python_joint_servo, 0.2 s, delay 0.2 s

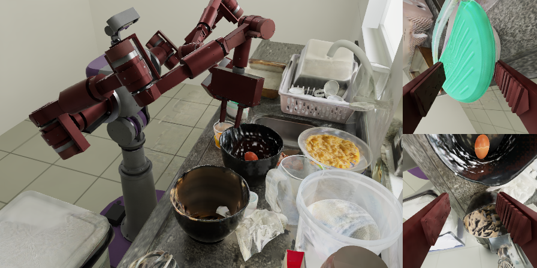R joints 29 90 0 -49 106 121 -19, 486 -150 423, -5 -24 -97, 94 -35 4, 50. L joints -48 72 20 -124 -110 95 -58, 380 276 296, 32 47 -82, -46 -68 -57, 54. Camera 699 -1010 975, -28 78 -56, 94 34 0
right.servo_j([0.511, 1.575, 0.003, -0.862, 1.852, 2.117, -0.331])
right.gripper.move(0.050)
left.servo_j([-0.835, 1.260, 0.354, -2.172, -1.919, 1.656, -1.020])
left.gripper.move(0.054)

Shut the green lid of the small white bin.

right.servo_j([0.505, 1.582, 0.002, -0.860, 1.849, 2.113, -0.332])
left.servo_j([-0.831, 1.320, 0.270, -2.132, -1.980, 1.706, -1.058])
